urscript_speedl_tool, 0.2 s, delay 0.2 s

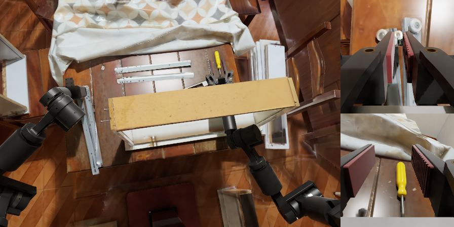R 273 911 459, -4 26 96, 96 -26 11, 44. L -291 947 325, -9 93 36, 98 1 21, 10. Camera 994, 8 97 25, 100 -8 0

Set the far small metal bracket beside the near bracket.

speedl(in_tool([0.000, 0.000, 0.000, 0.00, 0.00, 0.00]), a=5) # right
rq_move(119) # right
speedl(in_tool([0.157, 0.056, 0.096, -0.24, -0.01, 0.59]), a=5) # left
rq_move(255) # left
